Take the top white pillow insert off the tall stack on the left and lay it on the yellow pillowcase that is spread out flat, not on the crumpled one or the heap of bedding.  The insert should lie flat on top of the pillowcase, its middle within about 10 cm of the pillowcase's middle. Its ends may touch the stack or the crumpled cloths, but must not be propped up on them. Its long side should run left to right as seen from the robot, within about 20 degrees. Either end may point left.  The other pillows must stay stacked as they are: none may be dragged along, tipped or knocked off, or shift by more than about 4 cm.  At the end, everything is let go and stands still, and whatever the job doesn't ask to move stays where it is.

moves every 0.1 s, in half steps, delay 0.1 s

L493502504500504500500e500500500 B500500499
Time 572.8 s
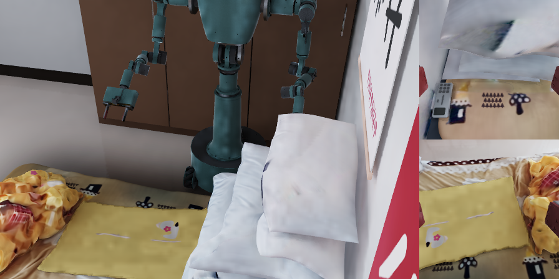C534 R387773691476559422405501530086e416749817 L592788652482561423403501523086e628754777 E500543

R499506502 L479508514501510498500e507500504
R499506502 L450514530501522498500e512500507
L423516546502534499500e515500510
L404522566504542501500e518500514
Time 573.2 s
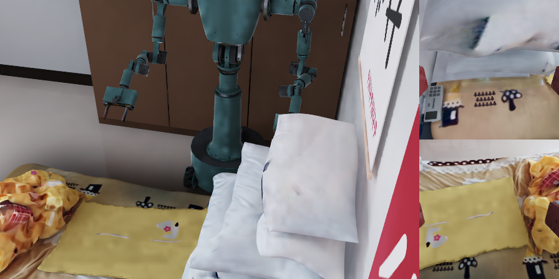C534 R387773691477559422405501530086e416749817 L582790656473562426407502536086e629754778 E500543

L389522586504548501500e521500515
L378520608503554503500e524500518
L373516628502558506500e526500520
L373508644500560508500e527498522
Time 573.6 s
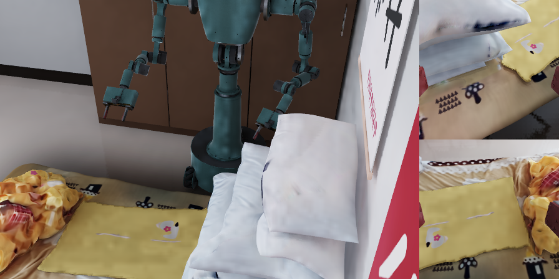C534 R387773691477559422405501530086e416749817 L556793676446562443427499569086e632754781 E500543

L380500659499560513500e527498522
L389490671498558517500e527498524
L403482678499556519500e525498524
L419474675499550521500e525496522
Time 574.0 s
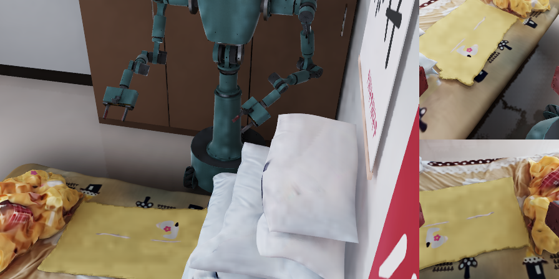C534 R387773691477559422405501530086e416749817 L530791711420554473465495594086e637754785 E500543

L435466665500544523500e522496521
L450462650499540521500e519496518
L463460630501532520500e516496514
L477464606501524518500e516496514
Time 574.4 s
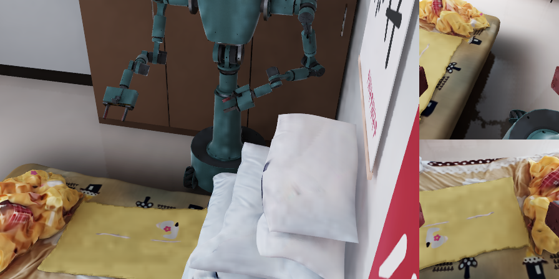C534 R387773691477559422405501530086e416749817 L516782745408539501499494600086e641753788 E500543

L488474576501516512500e511496511
L495488543502508506500e508498506
L500498515e505498503
L502504501
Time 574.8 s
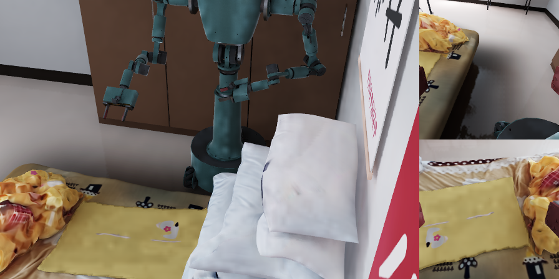C534 R387773691477559422405501530086e416749817 L513777759406531512510493599086e643753790 E500543

L504504499
L504504499
L504506499
L503506497
L504502499
L502500499
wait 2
R496488507494502493500
R490476515488502487500
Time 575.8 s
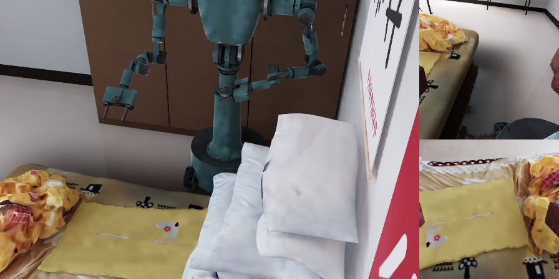C534 R387772691477558422405502530086e415749818 L513777760406531512510493599086e643753790 E500543

R482466526484502478500e450498545
R479458531482502472500e436494555
R475456532482502472500
R477458531481502470500
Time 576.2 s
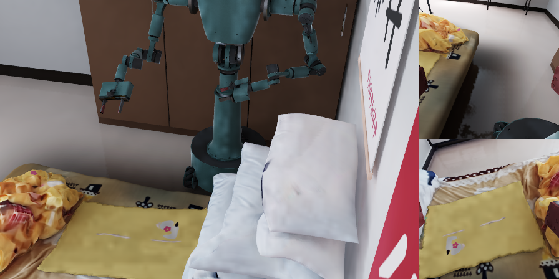C534 R383765696485552416407522530086e406749827 L513777760406531512510493599086e643753790 E500543

R481458530483500467500e441484551
R479458531485500467500e431476552
R477460531488498470500
R479458529487498468500
